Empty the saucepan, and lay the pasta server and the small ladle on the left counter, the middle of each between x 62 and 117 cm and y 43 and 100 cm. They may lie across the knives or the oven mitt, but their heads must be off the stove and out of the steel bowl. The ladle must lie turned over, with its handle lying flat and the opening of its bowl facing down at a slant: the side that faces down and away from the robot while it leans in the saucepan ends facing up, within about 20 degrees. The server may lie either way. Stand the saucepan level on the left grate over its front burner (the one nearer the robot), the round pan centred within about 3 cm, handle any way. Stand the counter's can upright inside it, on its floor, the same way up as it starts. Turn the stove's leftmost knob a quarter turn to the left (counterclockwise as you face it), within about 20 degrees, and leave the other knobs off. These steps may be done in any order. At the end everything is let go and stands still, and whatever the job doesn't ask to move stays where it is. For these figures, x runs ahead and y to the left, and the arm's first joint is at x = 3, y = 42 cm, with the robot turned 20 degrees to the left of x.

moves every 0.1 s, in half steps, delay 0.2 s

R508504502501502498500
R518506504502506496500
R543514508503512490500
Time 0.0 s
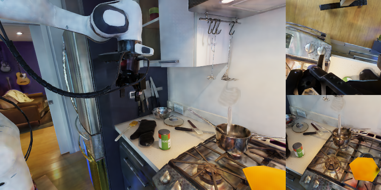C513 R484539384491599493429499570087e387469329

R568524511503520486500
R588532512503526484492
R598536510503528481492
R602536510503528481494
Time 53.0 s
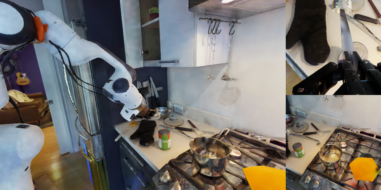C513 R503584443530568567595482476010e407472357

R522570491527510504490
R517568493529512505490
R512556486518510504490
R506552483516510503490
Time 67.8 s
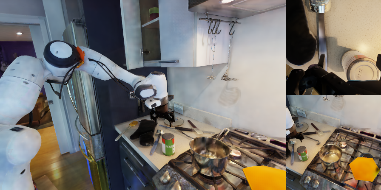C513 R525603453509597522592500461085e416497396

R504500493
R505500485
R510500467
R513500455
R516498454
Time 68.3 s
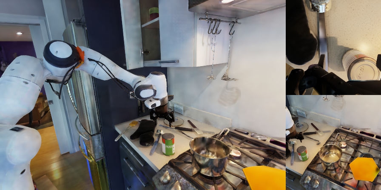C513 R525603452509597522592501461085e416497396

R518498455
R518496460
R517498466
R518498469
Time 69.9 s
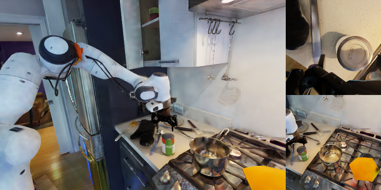C513 R526604440508597522592501461085e417493392

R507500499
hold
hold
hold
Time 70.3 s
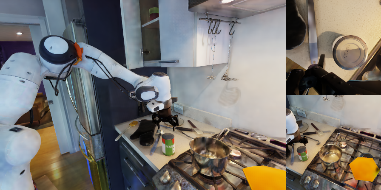C513 R528603439509597522592500461085e417493392

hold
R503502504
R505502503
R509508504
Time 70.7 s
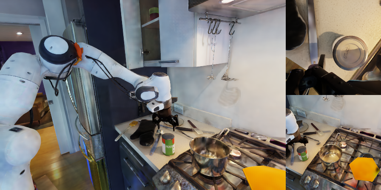C513 R528603439509597523592500461085e417494392

R513514504
R515524505
R515534505
R514544507
R513548509
R513552509
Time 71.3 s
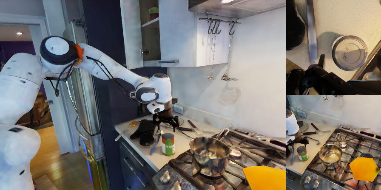C513 R528605439509597523592501461085e418494393

R514552512
R515538510
R515534510
R514530512
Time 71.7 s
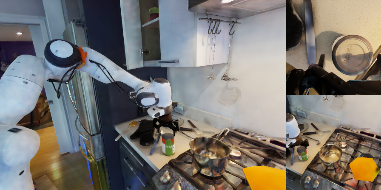C513 R528611439509597523592501461085e419497395

R513530511
R513526511
R513526511
R513526511
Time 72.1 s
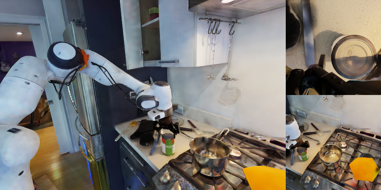C513 R528615439509597523592501461085e420499396

R513526511
R513524511
R513522511
R513518511
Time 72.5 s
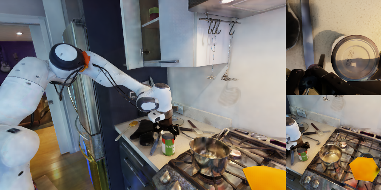C513 R528617439509597523592501461085e420500397

R511514510
R511512510
R511510510
R511510510
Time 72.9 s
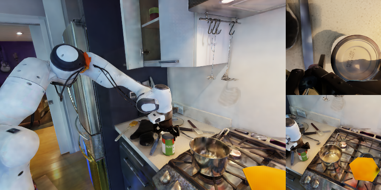C513 R528619439509597522592500461085e421501397

R511510510
R512510508
R508508506
R505504503
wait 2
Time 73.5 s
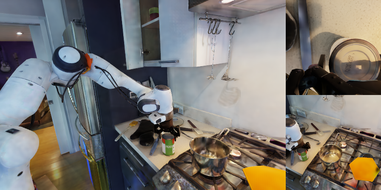C513 R530620440509597522592500461085e422502398

R497496501
R497496501
hold
hold
R496498498
R496498498
R496498498
R496498498
R496498498
R496498498
R496498498
R496498498
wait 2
R496498498500502500460
R496498498500502500460
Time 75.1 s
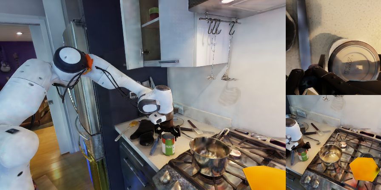C513 R530620440510597522592500461085e422503398

R496498498500502500460
R496498498500500500460
R496498498500500500460
R496498498500500500460
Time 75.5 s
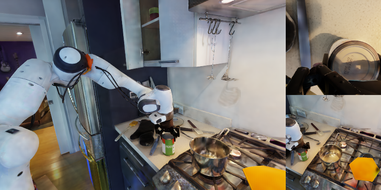C513 R530620440510597522592500461075e422503398

hold
hold
hold
hold
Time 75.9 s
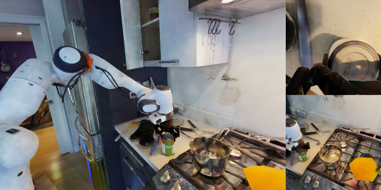C513 R530620440509597522592500461075e422502398

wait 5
R503488499
R504476497500502500490
R506444496500506500490
R510414494500508500490
R509376491499512502490
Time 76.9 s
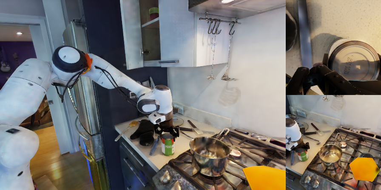C513 R530619440510597522592500460075e421502398

R505352489501514503490
R506342483501516503490
R509342478502516505490
R523360462500518504490
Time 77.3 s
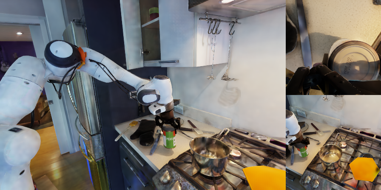C513 R532604439513597521589498455075e418497395

R539376448500518504490
R555406438499518502490e520480463
R563430435497518501490e530492475
R567448437496516503490
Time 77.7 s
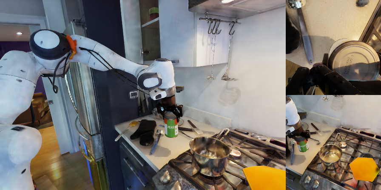C513 R535585433514597522585500447075e416489388

R570462434496516503490
R575468434495516502490
R579474434496516500490
R584482434494516499490
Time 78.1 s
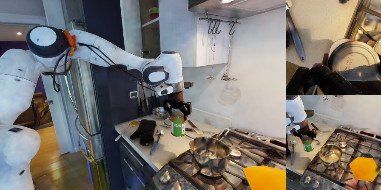C513 R543579422515597521579501439075e419488384

R585488435494516499490
R589494437495518502490
R589504441495516502490
R590512444497516501490
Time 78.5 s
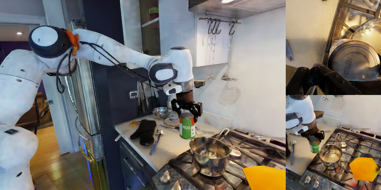C513 R552576410517597519574501433075e424489383

R579514457497512501490
R571536464497508501490
R565554472497506501490
R553546488
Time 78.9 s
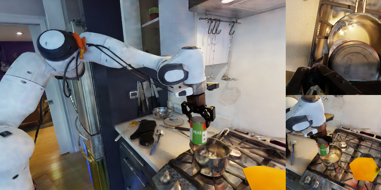C513 R561578399518597517568500427075e431493382

R546562496
R542572501
R539566506
R538570503500494496490
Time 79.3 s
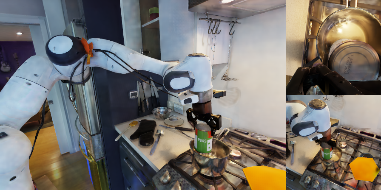C513 R564586395517597516565501424075e435498384

R534566503500494496490
R532562502500494496490
R530544502500496496490
R528538503500496496490
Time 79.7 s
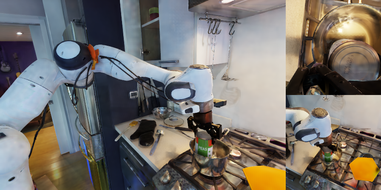C513 R565596395516597516565501424075e438502385

R528532503500496496490
R527530504500494496490
R526530502502494496490e524518492
R526524502502494496490e523516489
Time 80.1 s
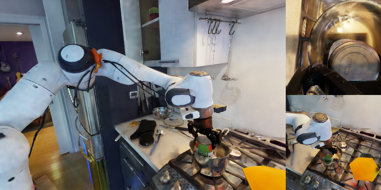C513 R565602396517597515565501424075e440505387

R527522500502496496490
R525520499500496496490
R525520499500494496490
R522520500500494496490
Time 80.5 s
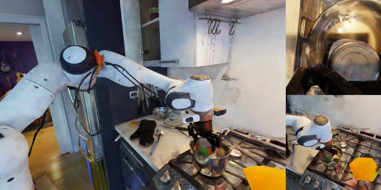C513 R566605396517597516565501424075e441505386

R522520500502494496490
R522516500
R522512500
R522508500
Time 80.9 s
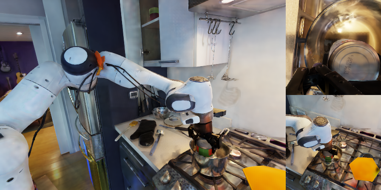C513 R566607396517597515565500424075e441506386

R522506500
R520504501
R517504502
R513504502
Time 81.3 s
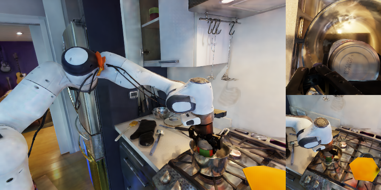C513 R567608395518597516566501425075e442507386

R507504504
R503504504
R499504502
R497504501
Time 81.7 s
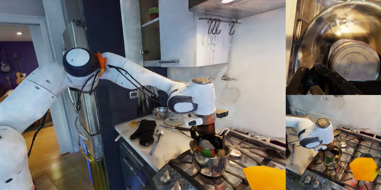C513 R569608396518597517567500426075e443507385

R496504498
R496504498
R496504498
R496504498
R496504498
R496504498
R496504498
R496504498
R496504498
R496504498
R496504498
R496504498
R496504498
R496504498499502502514
R496504498499502502512
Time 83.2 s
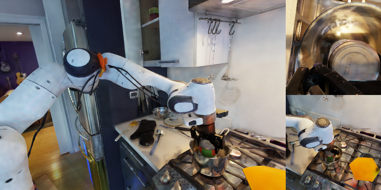C513 R569608396519597517567500426075e443508386

R496504498499502502512
R498500499497502501506
R502492501
R503486504
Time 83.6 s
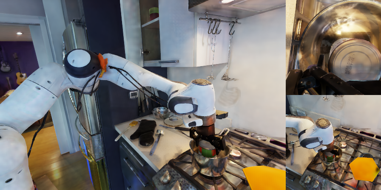C513 R568610395517597516567500426087e444508386

R503486504
R501488503
R497490501
R496494500
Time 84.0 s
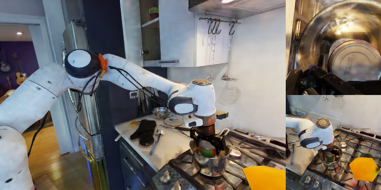C513 R569609396518597516566500425087e444509386

R496496500
R494490499
R495482497
R495458497
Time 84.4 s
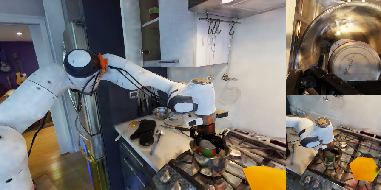C513 R569608396518597516566500425087e443508386

R496438498
R481422497503500499500
R467416495
R436434489505504498490
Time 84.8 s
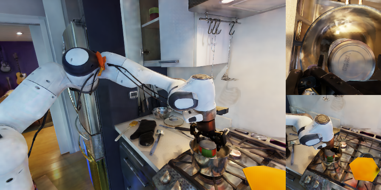C513 R569603396518597515566499425087e442506386

R409456482505506498490
R401478480505506498493
R393494478507508495491
R389500476508508493491
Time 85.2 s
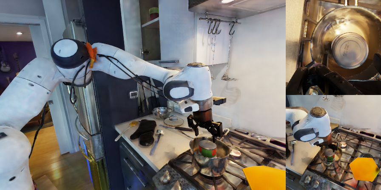C513 R564592394520597516565499424077e435499385

R384504474506508492491
R403504479505504494500
R402508481507504495492
R401514480507506495492
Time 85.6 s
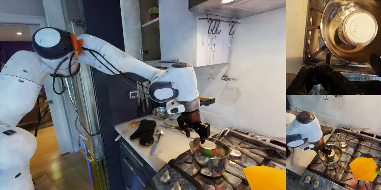C513 R551591391523596516562498421068e424489382

R396518476508506493494
R394532479508506493492e449438410
R395546482510506494492
R401556484510504494494
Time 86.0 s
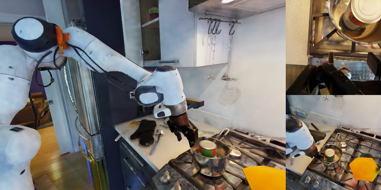C513 R540593388526595517559498419058e416482377

R408562484507504495492
R416566485508504493492
R425566490508502493494
R443552490506500492500
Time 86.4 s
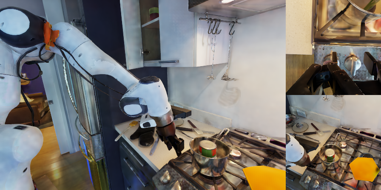C513 R527601385528594518555499417046e412477370

R453544486503500490494
R464534482503500490494
R467530481502498492500
R471526481501498494500
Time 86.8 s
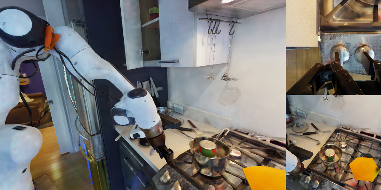C513 R518610385529594520553501415039e412477369

R476520481499498493500
R480516481499498493500
R485510481497498492500
R487510480496498494500
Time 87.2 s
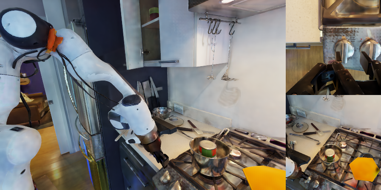C513 R514615385530593521552502415037e413477369

R488510479496498494500
R486514478496498494500
R485516477496498494500
R487512476495498493500
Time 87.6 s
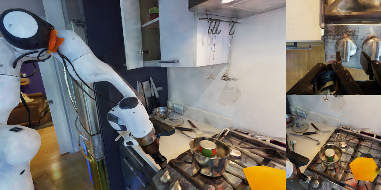C513 R512616385531593522552503415037e413477369

R492510476494498495500
R494506477494498495500
R495506478494498495500
R495504478494498495500
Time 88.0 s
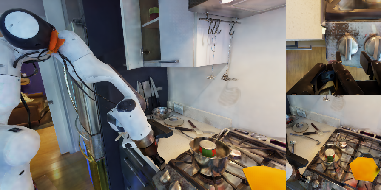C513 R511617385531592523552504415037e414477369

R495504478494498495500
R496504480493498496500
R497502487
R498500495
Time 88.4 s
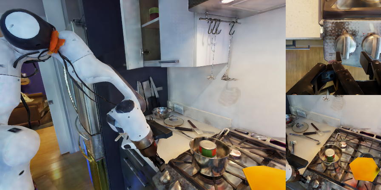C513 R511618383533592522553501415037e414478369

hold
hold
hold
hold
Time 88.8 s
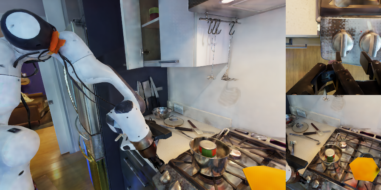C513 R511618382533592520553499415037e414478369

R503504504
R504508506
R512524512
R518536518
R522534515
R528540516
R530542517
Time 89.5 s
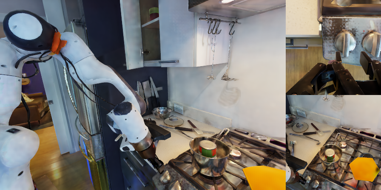C513 R510620383534592521553500415037e415478371

R530542517
R527538513
R526536511
R526532511
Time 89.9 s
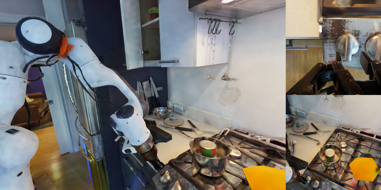C513 R511624384534592520553500415037e417482376

R525532512
R523530511
R522528511
R522526511
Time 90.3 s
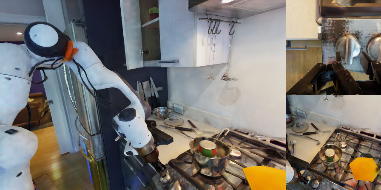C513 R513627385533592520553499415037e418484379

R520522510
R518518509
R516514508
R516512508
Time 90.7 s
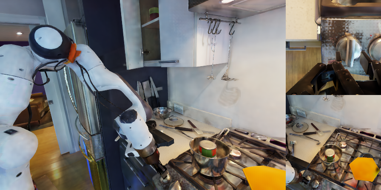C513 R513629385533592520553499415037e419486382

R515510510
R515510510
R513510506
R510508503
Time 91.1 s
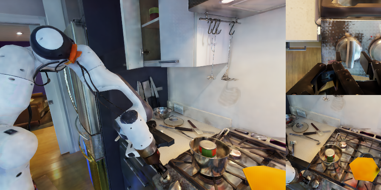C513 R514629386533592520553499415037e420487382

R506506501
hold
hold
hold
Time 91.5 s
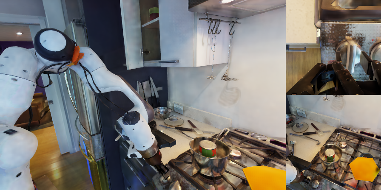C513 R515631387533592520553499415037e420488384

R498496499
R498496499
R498496499
R498496499
R498496499
R498496499
R498496499
R497496501
R497496501
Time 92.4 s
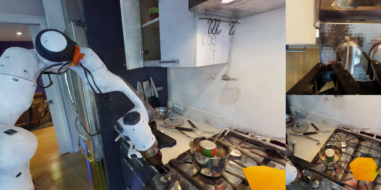C513 R516631386533592520553499415037e421489384

R496496503
R495498502
R495498502
R496498500
R496500500
R494500499502500501462
R495502497500500500462
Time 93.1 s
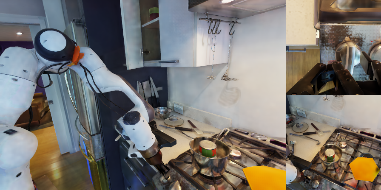C513 R516630387534592520553499415037e421488384

R496502498500500500466
R498500499500500500476
R499500502500500500485
R498500504500500500488
